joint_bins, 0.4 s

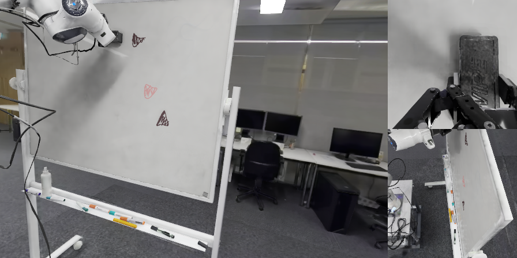R joints -17 -16 4 -84 67 135 34, 588 11 924, 89 46 -2, 2 0 100, 50. Camera -188 -732 699, 93 32 -19, 34 -94 10

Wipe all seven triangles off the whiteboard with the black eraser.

124 143 110 149 135 105 125 28
